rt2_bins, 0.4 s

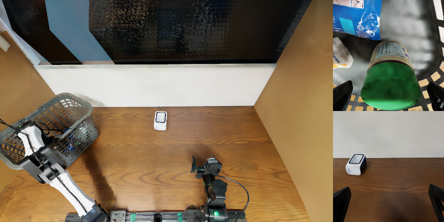R 242 -241 195, 99 7 -8, 7 -100 0, 97. L 311 609 113, -9 13 -99, -87 -49 1, 93. Camera -49 -47 916, 64 -1 -77, -2 -100 0

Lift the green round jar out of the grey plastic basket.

0 128 128 128 128 128 128 0 128 128 128 128 128 127 36
